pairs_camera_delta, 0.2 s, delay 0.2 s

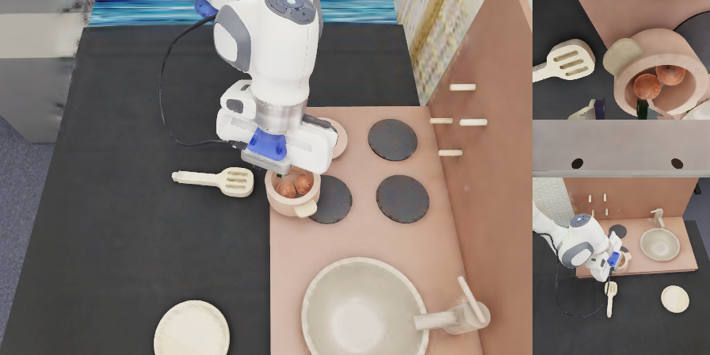R 7 -20 715, -9 73 68, 91 34 -25, 33. Camera 749, -1 -45 -89

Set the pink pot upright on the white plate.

position x=+0 y=+5 z=+16 rotation rx=+0.0 ry=+0.1 rz=+0.0 grip=+1
